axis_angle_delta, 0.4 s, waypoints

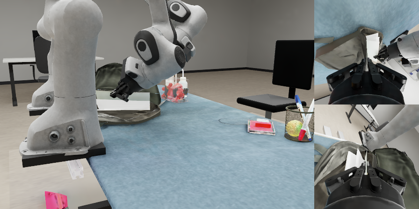R 175 18 98, -48 75 -46, 32 64 70, 4. L 341 44 172, -68 2 -73, -46 -79 40, 6. Camera -79 -1042 298, 37 90 -22, 93 -38 0

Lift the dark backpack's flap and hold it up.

right position: 0.1 0.7 -0.2; rotation: -0.28 0.11 0.95 0.1; gripper: 0.0
left position: 0.0 0.0 0.0; rotation: -0.58 0.60 -0.55 0.1; gripper: 0.0
